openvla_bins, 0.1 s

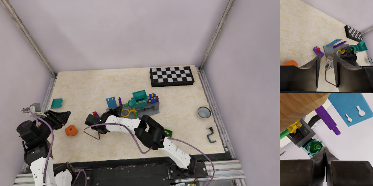R -118 82 972, 24 -47 85, -60 -76 -25, 0. L -373 104 815, 18 -67 72, 81 -31 -49, 32. Camera 983, 0 -56 -83

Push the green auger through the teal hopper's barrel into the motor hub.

129 127 127 128 127 129 0 128 128 128 128 128 128 87
